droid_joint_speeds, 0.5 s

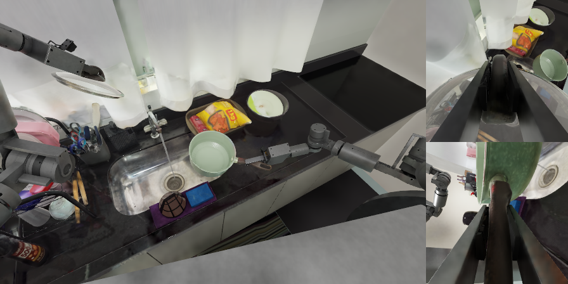R joints 127 -37 -143 -71 -34 -56 153, 504 -265 138, 3 99 -16, 30 -16 -94, 17. L joints 16 88 -73 -87 -27 118 -2, 695 242 534, 48 -46 -74, -69 -72 0, 16. Torso joints 294. Base. Head -11 52. Camera 61 -12 892, 61 -13 -78, -20 -98 0

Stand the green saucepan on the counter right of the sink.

[0.00, 0.00, 0.00, 0.00, 0.00, 0.00, 0.00, 1.00, 0.00, 0.00, 0.00, 0.00, 0.00, 0.00, 0.00, 1.00, 0.000, -0.003, -0.047, -0.089, 0.00, 0.00]
